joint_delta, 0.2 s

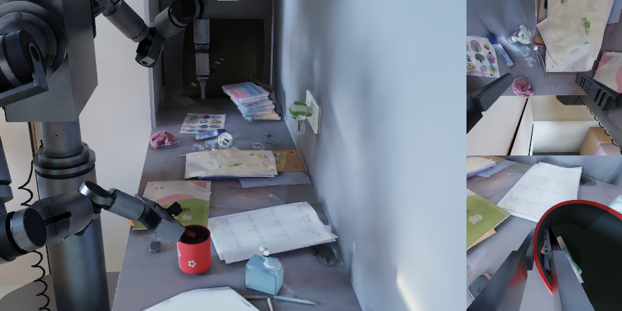R joints 109 -58 3 100 -35 -47 -99, 342 -224 80, 68 40 -61, 50 -86 0, 8. L joints -127 -60 131 -114 -51 116 -54, 383 442 243, 0 0 -100, 0 -100 0, 78. Camera 387 -1431 818, 5 91 -40, 100 -5 0

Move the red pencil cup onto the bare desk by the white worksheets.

R498496500491494504505492 L500500500500500500500499
